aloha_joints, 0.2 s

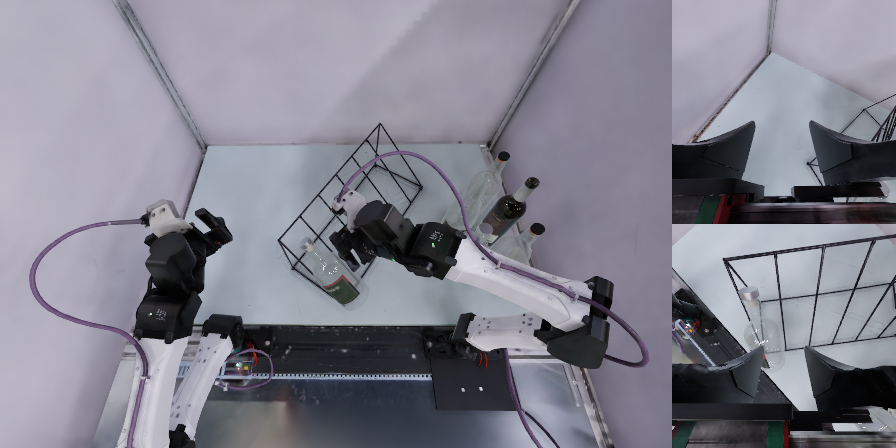R joints 61 73 70 -38 9 9, 189 -7 232, 51 57 -64, 75 -66 0, 65. L joints -5 25 42 -33 -23 -20, 217 343 264, 92 30 -25, 36 -90 25, 86. Camera -121 11 856, 51 3 -86, 1 -100 -2
[-0.081, 0.440, 0.740, -0.578, -0.396, -0.353, 1.00, 1.070, 1.279, 1.223, -0.656, 0.162, 0.155, 0.75]

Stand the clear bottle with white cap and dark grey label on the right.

[-0.081, 0.440, 0.740, -0.578, -0.396, -0.353, 1.00, 1.110, 1.376, 1.296, -0.687, 0.098, 0.098, 0.75]
